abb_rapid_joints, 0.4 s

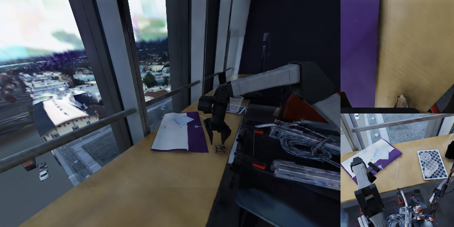R joints 12 138 120 -69 5 66, 449 121 38, 8 -7 -99, -82 -58 -3, 52. Camera 350 599 412, 56 -72 -41, -81 -59 -7
MoveAbsJ [11.9,137.7,119.9,-68.6,4.8,66.5], vmax, fine, tool0;
g_MoveTo 52.1;

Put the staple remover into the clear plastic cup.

MoveAbsJ [11.0,139.6,118.1,-66.8,3.8,64.9], vmax, fine, tool0;
g_MoveTo 51.5;
